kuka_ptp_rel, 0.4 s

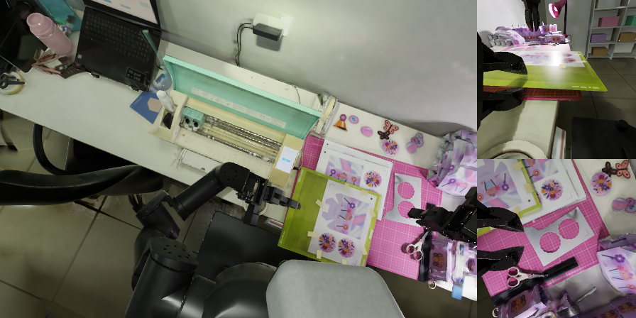R joints -33 -65 33 -79 -130 64 -59, 408 -450 109, 10 -1 -100, -34 -94 -2, 29. L joints -12 28 -34 -86 -80 -56 -13, 301 -49 33, 3 -83 -55, -2 55 -83, 25. Camera 167 146 1051, 22 8 -97, 36 -93 0

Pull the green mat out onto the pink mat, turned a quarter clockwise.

R: PTP_REL {A1 -0.94, A2 1.80, A3 1.12, A4 -7.48, A5 25.66, A6 10.41, A7 23.00}
R: GRIP(28.2)
L: PTP_REL {A1 0.79, A2 1.95, A3 1.48, A4 -3.27, A5 4.02, A6 -0.51, A7 -8.43}
L: GRIP(28.6)
